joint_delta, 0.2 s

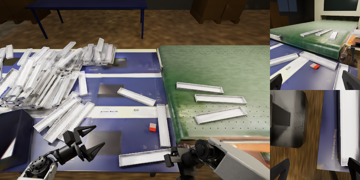R joints -5 -53 41 124 19 -40 67, 320 -125 99, -4 36 -93, 100 9 -1, 89. L joints -29 28 10 -117 30 -1 52, 404 217 245, 55 -83 0, -83 -55 0, 90. Torso joints -310. Base. Camera 156 59 786, 69 0 -73, 0 -100 0

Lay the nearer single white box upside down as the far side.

B510503500
